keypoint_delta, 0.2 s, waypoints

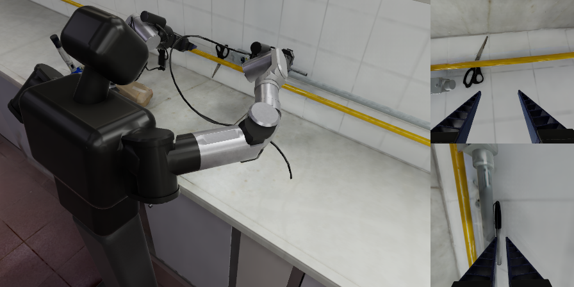R 276 694 1138, 38 49 79, 30 -87 39, 18. L -109 690 1304, 46 57 68, -79 -8 61, 72. Camera 907, 0 69 72, 100 0 0

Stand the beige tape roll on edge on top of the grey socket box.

R492491486498503497501496501 L500500500504500497497500503
